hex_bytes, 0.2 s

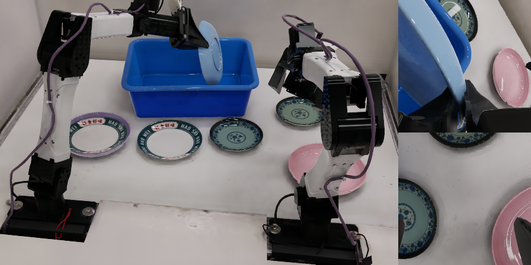R 255 716 1101, 21 68 71, 86 21 -46, 94. L 11 655 1274, 90 29 31, 43 -67 -61, 7. Camera 891, 0 60 80, 100 0 0

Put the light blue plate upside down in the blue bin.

8008008008008008000188C77108C3865899536FFF
